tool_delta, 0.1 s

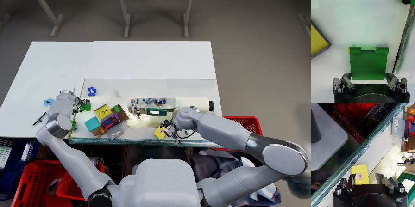R 28 963 285, -33 94 10, -64 -29 71, 45. L -569 1160 570, -2 93 38, -100 0 -6, 78. Camera 1171, -2 90 44, 100 2 0

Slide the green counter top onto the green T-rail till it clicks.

R500500500500500500501 L494499483500500500459
